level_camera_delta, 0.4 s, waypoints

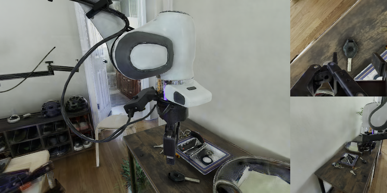R 60 288 362, -2 100 1, 30 0 95, 60. Camera 376, -2 31 95, 100 5 0

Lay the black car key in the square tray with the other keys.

R514578499500500499501
